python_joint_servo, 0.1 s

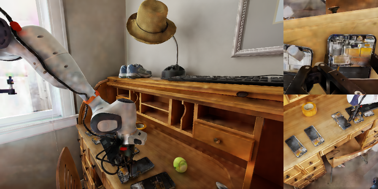R joints -25 41 -4 -106 8 147 -15, 554 -306 185, 0 0 -100, 35 94 0, 69. Camera 232 -642 638, 78 60 -19, 61 -79 0
arm.servo_j([-0.431, 0.718, -0.076, -1.849, 0.142, 2.561, -0.256])
arm.gripper.move(0.069)

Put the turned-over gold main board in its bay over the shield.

arm.servo_j([-0.427, 0.703, -0.078, -1.867, 0.144, 2.565, -0.252])
arm.gripper.move(0.028)
